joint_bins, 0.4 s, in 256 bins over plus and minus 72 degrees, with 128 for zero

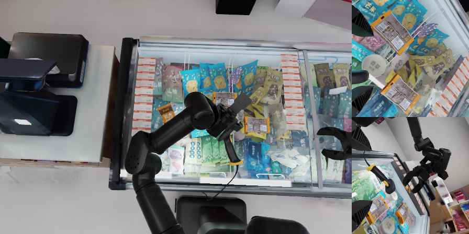R joints -19 -90 30 -98 -84 14 76, 386 -297 191, 8 98 -19, 88 -16 -45, 86. L joints -77 31 -59 -93 120 78 48, 496 20 114, 34 -38 -86, -72 -69 2, 86. Camera 237 247 1078, 24 1 -97, 4 -100 0

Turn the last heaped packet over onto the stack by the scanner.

128 128 128 128 128 128 128 232 141 154 128 106 145 88 159 231
